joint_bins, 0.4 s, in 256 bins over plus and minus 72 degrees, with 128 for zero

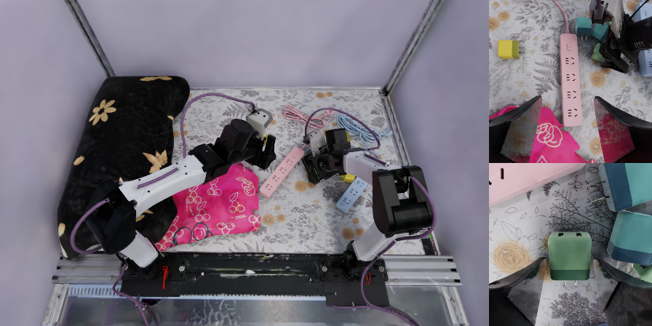R joints 8 94 48 -18 -12 -21, 326 -232 18, 41 27 -87, 53 -84 -1, 58. L joints -47 90 69 -8 0 -14, 310 -40 198, 60 -63 -49, -64 -75 18, 62. Camera -181 3 952, 51 2 -86, 1 -100 -2

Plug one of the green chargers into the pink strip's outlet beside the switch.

128 127 128 128 128 128 0 151 146 146 122 182 117 183
